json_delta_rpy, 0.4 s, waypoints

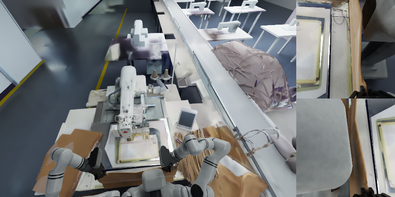R 152 -63 305, -7 35 -94, 100 1 -7, 9. L 151 306 305, -7 -34 -94, -100 0 7, 8. Camera -50 35 1207, 66 -4 -75, -9 -100 -2

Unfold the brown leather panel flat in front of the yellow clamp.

{"right": {"position": {"x": 47.5, "y": -0.2, "z": -27.6}, "rotation": {"roll": 0.1, "pitch": -4.0, "yaw": -0.1}, "grip": 0.00}, "left": {"position": {"x": 47.1, "y": 1.5, "z": -27.0}, "rotation": {"roll": 0.1, "pitch": -4.1, "yaw": 0.3}, "grip": 0.00}}
